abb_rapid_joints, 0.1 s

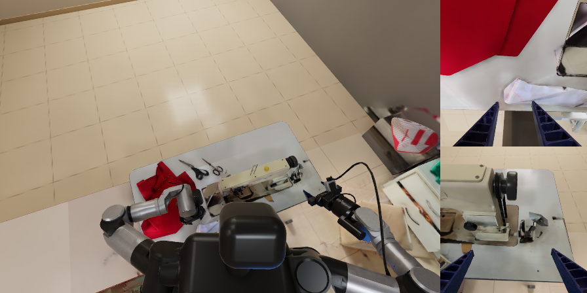R joints 66 -88 -37 -118 21 -14 6, 344 -411 258, 74 33 -58, 41 -91 0, 103. L joints -41 62 -54 -131 66 87 -10, 206 167 126, -8 -6 -100, 44 -90 2, 46. Camera 1 51 1290, 48 -1 -88, 0 -100 1
T_ROB_R: MoveAbsJ [66.0,-88.1,-37.0,-118.0,20.5,-14.4,6.4], vmax, fine, tool0;
T_ROB_R: g_MoveTo 103.4;
T_ROB_L: MoveAbsJ [-41.3,61.5,-53.6,-130.7,66.4,87.2,-9.6], vmax, fine, tool0;
T_ROB_L: g_MoveTo 45.8;

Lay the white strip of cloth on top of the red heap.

T_ROB_L: MoveAbsJ [-39.9,61.0,-55.3,-132.8,64.7,87.2,-10.3], vmax, fine, tool0;
T_ROB_L: g_MoveTo 45.1;
